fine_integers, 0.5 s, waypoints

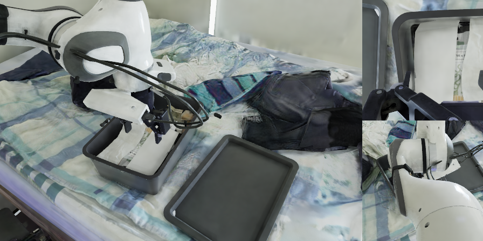R 507 -134 200, 0 0 -100, -20 98 0, 88. Camera 194 -504 657, 60 47 -65, 62 -79 0
50705,-13353,19998,3221,-31249,70,8760

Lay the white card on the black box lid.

52856,-13583,13145,3162,-32062,-551,8760
